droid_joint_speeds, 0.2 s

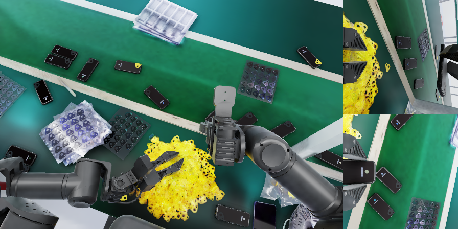R joints -66 -38 63 -116 -140 37 -90, 450 -53 183, 44 10 -89, 27 -96 2, 46. L joints -7 61 -56 -139 48 19 36, 338 33 50, 71 -49 -51, -57 -82 -1, 20. Camera 152 -13 950, 35 13 -93, 35 -94 0

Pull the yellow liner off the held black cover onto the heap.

[0.16, -0.89, 0.22, -1.16, 0.27, -0.16, 0.33, 1.00, 0.01, 0.01, -0.01, 0.01, -0.03, -0.02, -0.02, 0.67]
